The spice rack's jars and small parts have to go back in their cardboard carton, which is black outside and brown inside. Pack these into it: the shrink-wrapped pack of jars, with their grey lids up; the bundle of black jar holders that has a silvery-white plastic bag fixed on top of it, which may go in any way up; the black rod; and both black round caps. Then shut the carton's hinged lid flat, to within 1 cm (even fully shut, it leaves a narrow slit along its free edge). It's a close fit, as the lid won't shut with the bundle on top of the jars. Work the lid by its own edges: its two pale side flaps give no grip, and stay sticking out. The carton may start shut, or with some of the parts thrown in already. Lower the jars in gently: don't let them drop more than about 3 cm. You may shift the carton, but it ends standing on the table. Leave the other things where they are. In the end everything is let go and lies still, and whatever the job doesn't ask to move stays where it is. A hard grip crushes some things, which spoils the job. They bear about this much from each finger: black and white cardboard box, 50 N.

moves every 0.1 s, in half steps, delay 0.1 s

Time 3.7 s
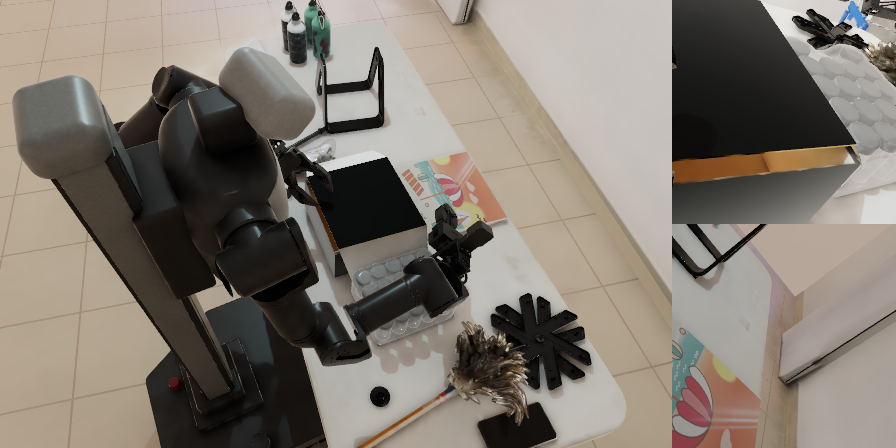C554 R577767460514522596580555475000e496740356 L495772469571554455432570476060e374725468

L542388513502500492500
Re520494461 L547374518504500491500
Re525492456 L551372517505500489500
R500508496 L560376522505500489500
R499500502 L569382523504502491500
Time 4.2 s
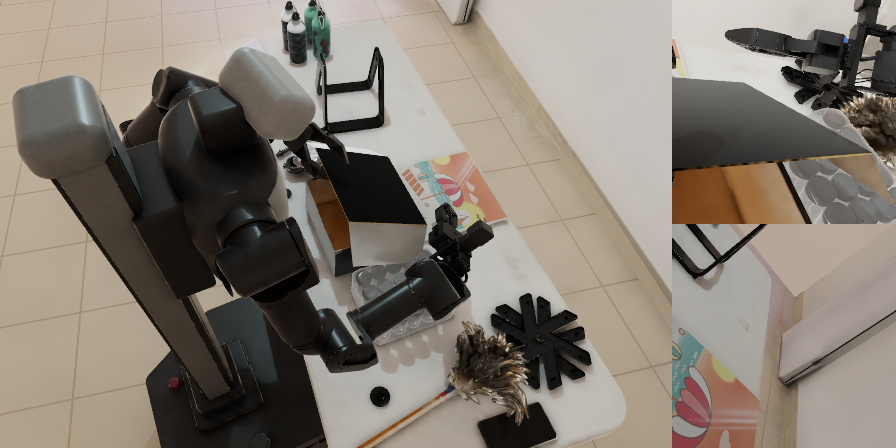C554 R577766460514522596580555476000e499739352 L506746473574550456436573476060e381728475

L582390527504502491500
Re520492467 L592398530504502491500
Re521490465 L602412532504502491500
R499506497 L608424538504500491500
L616440539503500493500
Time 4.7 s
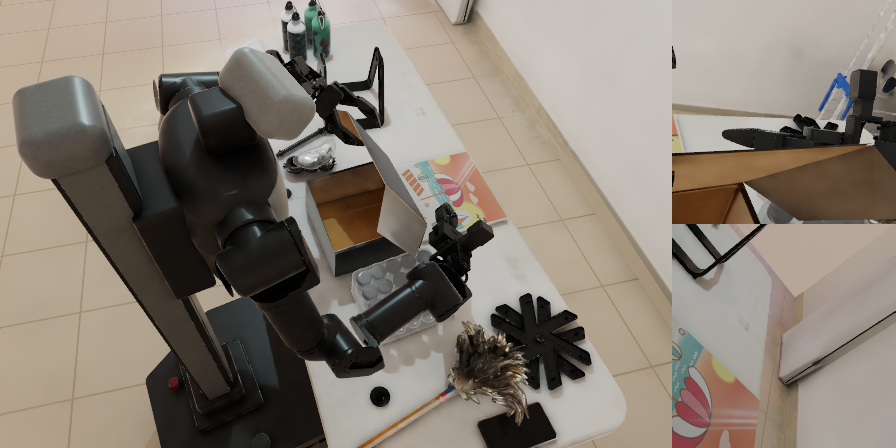C554 R577766460514522596580555476000e501738348 L528722481577547457441578478060e403731494

L620452541503502493500
Re516492476 L620470541503502493500
Re516490475 L617484542503500495500
R500504496 L599496533500500496500
L583500526500500496500
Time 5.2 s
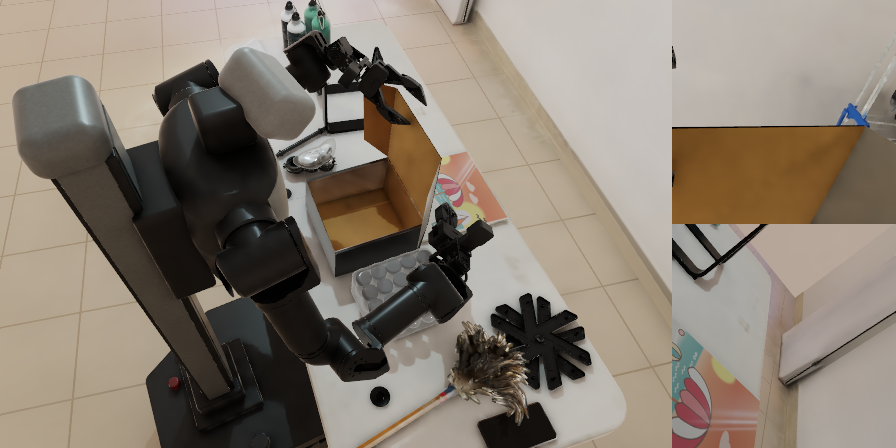C554 R577766461514522597579556476000e503737346 L557714491579544458445581481060e430726505

L556502517
L537500511
R508516502503504499500 L503502493
R514532504504508497500e504498500 L479504475
R513554506501510498500e499502506 L445508448
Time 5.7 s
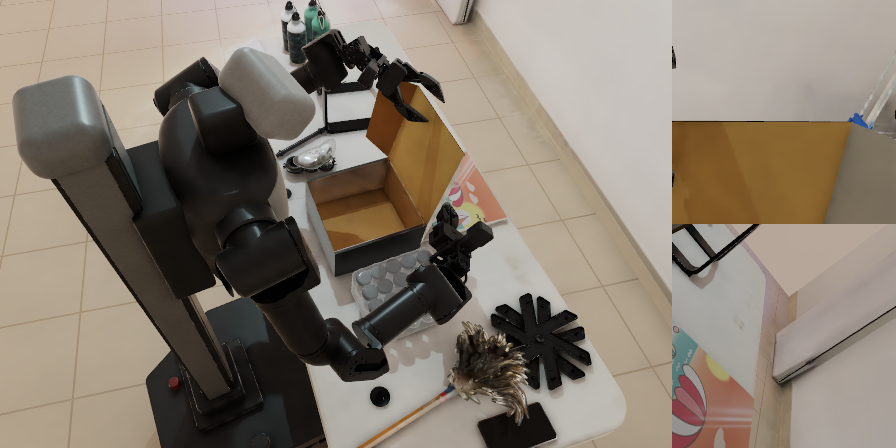C554 R578768461517520597580555475000e503737346 L566715493580543458446582481060e437725505

R512564503500512496500 L425512429
R509566504491508487500 L421514428
R502570505480502482500 L429512436
R504560502475498477500 L451508455
R501550503472494474500 L468504470
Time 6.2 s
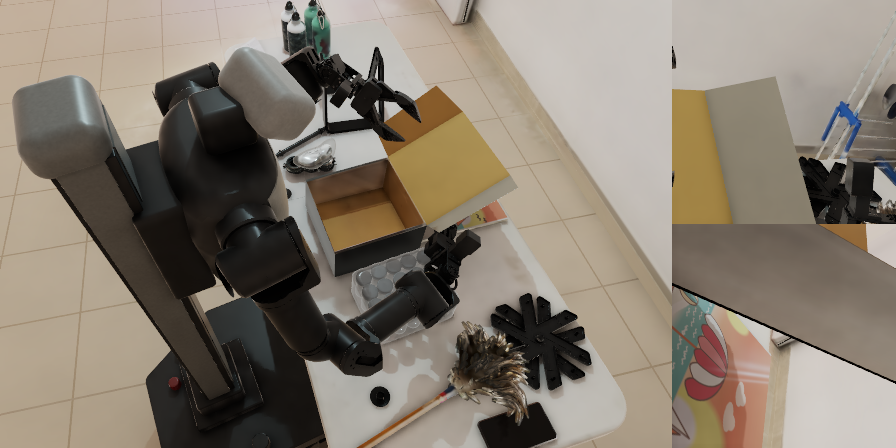C554 R581784461525526593584543465000e502737349 L550718478580543458446582481060e423731499

R497540501472488471500e527486489 L486502487
R498530499473486472500e533484487 L495500496
R501506465482490483500
R498486433491494491500
R483460404495498496500
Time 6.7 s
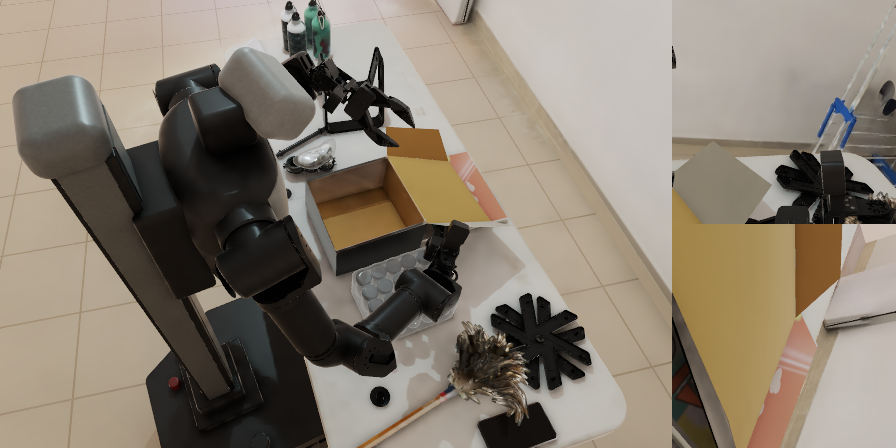C554 R581790458524540589593517467000e506735343 L547719475580543458446582481060e419732497

R462442396
R441422415
R427416435
R426424459e446484431
R437438470e452490451
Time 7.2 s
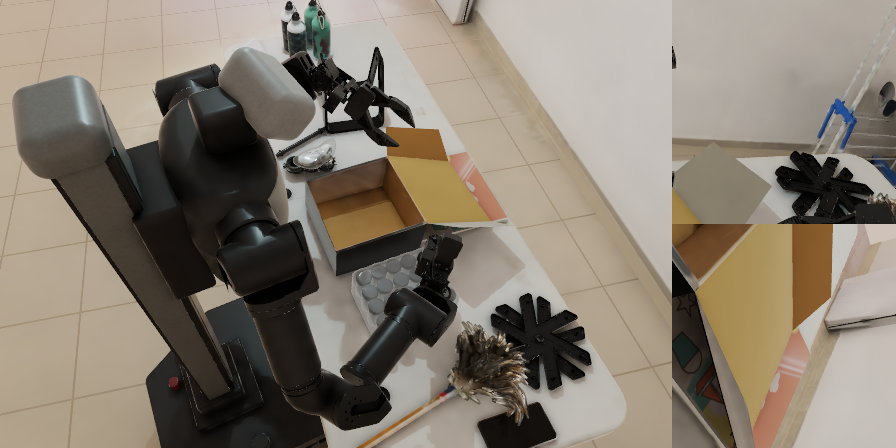C554 R569773437524541588593516467000e498730318 L547718475580543458446582481060e419732497

R456456481
R470472488
R486490493
R495498497
hold
